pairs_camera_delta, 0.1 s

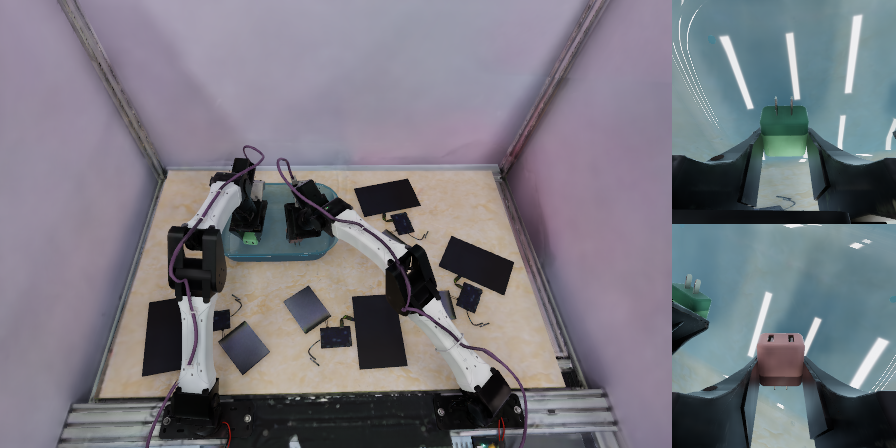R -120 30 1096, -48 8 88, 87 -10 48, 41. L -249 34 1097, 2 39 92, 100 7 -5, 41. Camera 949, 2 -57 -82

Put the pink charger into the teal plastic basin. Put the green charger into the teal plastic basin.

R: position x=-5 y=-7 z=-9 rotation rx=+1.5 ry=+0.5 rz=+0.9 grip=-27 | L: position x=-1 y=-6 z=-2 rotation rx=+1.0 ry=-1.0 rz=-0.5 grip=-27
